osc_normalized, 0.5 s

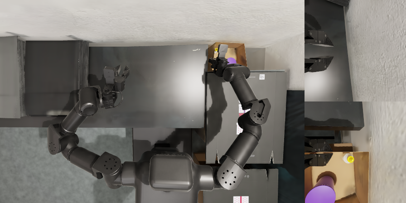R 581 -346 -71, 34 -2 -94, -6 -100 0, 3. L 489 237 202, 61 -7 -79, -12 -99 0, 28. Camera 374 39 1149, -8 3 -100, 0 -100 -3

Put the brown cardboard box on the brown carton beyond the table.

[0.006, 0.001, -0.026, 0.000, 0.000, 0.000, 1.00, 0.000, 0.000, 0.000, 0.000, 0.000, 0.000, 0.44]
